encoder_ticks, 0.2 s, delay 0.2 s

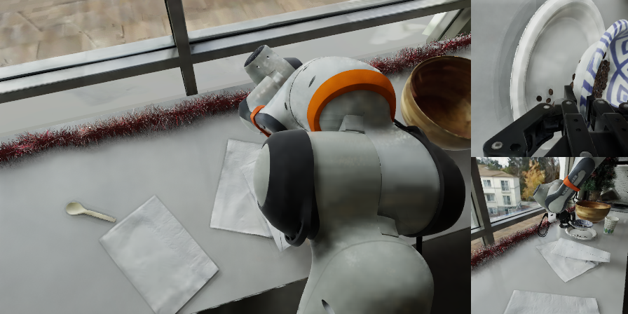R joints -12 39 10 -97 -53 106 -128, 577 -209 64, -30 -67 -68, -30 -61 73, 13. Camera 144 92 826, 45 -2 -89, -5 -100 1
1906,2491,2160,942,1444,3250,590,13

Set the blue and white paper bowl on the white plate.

1880,2495,2170,917,1452,3323,571,13
